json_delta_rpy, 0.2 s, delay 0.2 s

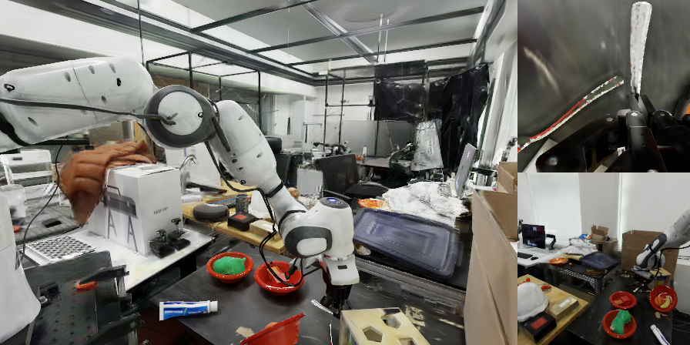R 705 -188 48, 15 3 -99, 98 12 15, 7. Camera 168 -564 577, 56 80 -20, 82 -57 0

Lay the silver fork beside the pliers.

{"arm": {"position": {"x": -0.7, "y": -1.6, "z": -3.9}, "grip": 0.00}}
